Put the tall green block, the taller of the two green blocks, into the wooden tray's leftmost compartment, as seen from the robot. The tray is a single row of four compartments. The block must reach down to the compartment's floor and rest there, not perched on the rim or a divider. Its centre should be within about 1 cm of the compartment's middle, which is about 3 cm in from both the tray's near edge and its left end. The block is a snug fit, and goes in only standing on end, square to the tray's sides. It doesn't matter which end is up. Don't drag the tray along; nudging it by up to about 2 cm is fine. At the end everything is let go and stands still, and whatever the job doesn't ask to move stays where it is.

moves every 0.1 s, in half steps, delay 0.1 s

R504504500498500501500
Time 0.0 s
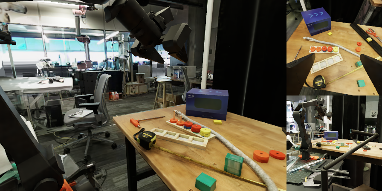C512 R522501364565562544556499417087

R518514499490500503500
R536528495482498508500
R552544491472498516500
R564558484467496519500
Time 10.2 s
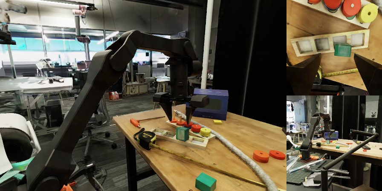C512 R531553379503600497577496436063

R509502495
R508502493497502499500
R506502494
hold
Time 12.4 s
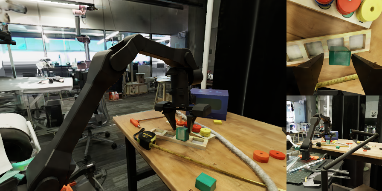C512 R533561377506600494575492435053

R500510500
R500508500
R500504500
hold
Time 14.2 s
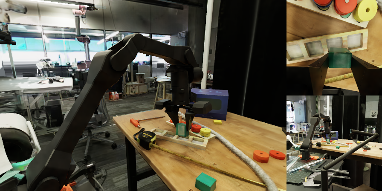C512 R533558377506600493575491434033

R500480500
R500492500
hold
hold
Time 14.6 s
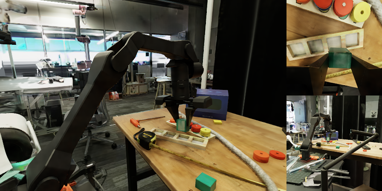C512 R533555377507600493575491434033

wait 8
R490502510505496501490
R464506537518490508490
R430510563531480514490
R408510573539476517490
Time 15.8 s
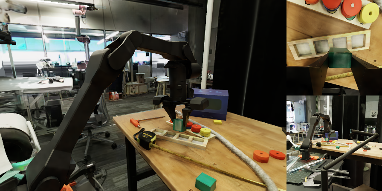C512 R531556379505600497576495435033

R407508563537476516490
R433504541525484511490
R472502516512492505490
R495498503
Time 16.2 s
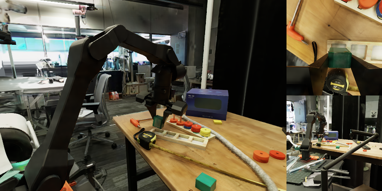C512 R513557392492597522584518449033

hold
hold
hold
R500506500
R500514500
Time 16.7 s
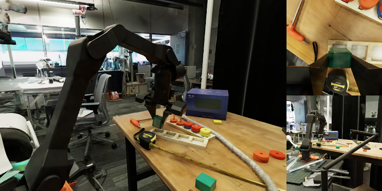C512 R513557392493597522584518449033

R499516498
R500514500
R500514500
R498512501
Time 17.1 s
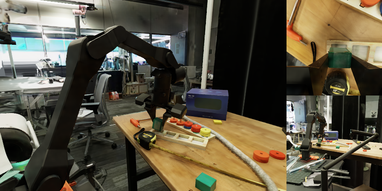C512 R513560392493597523584518449033

R498510501
R500512500
R499506498
R501506497
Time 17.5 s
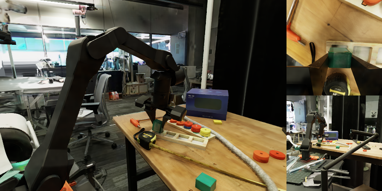C512 R513562392493597523584518450033

R505506497499502498490
R505504497
R501506497496500493490
R497508499493500488490
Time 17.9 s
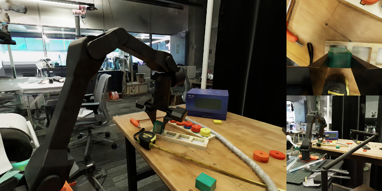C512 R513563392494597522584517449033

R498508501492500486490
R497508502493500488490
R498508501493500488490
R498508501490500487490
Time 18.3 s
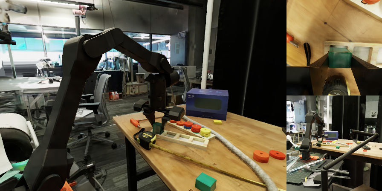C512 R513565392503598517586507449033

R498504501495502491490
hold
hold
hold
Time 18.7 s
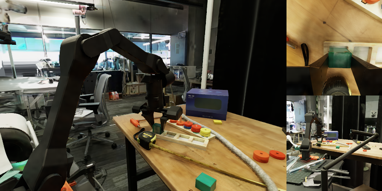C512 R513565392508599514586500449033

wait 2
R502498499500500500528
R500500500499500503528
R498488501500498500527
R499476498500500500507
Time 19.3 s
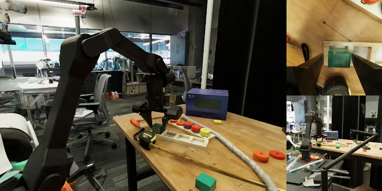C512 R513565392507599514586501448058

R501470497
R499468498
R498470497
R499472498
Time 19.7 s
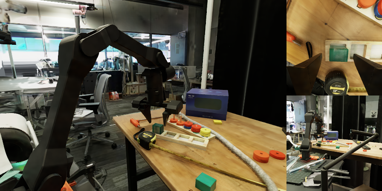C512 R512560392507599514586501448060

R499472498
R501472497
R498470497
R501470497
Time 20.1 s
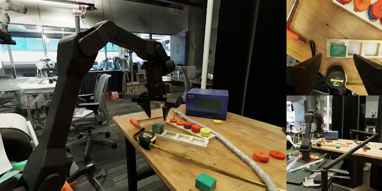C512 R512554392507599514586501448060

R499470498
R499472498
R499484498
R499496498
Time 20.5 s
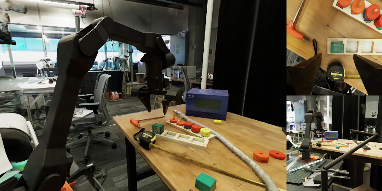C512 R512548391507599514586501448060

hold
hold
hold
hold
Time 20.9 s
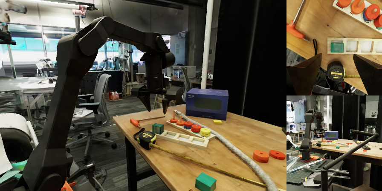C512 R512548391507599514586501448060

hold
hold
hold
hold
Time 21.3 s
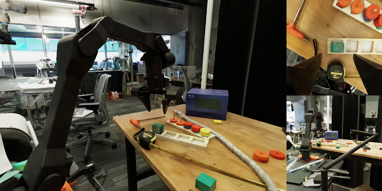C512 R512548391507599514586501448060

hold
hold
hold
hold
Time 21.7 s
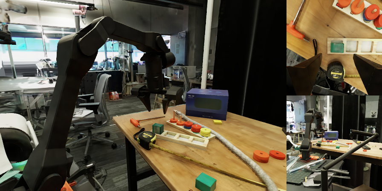C512 R512548391507599514586501448060

done
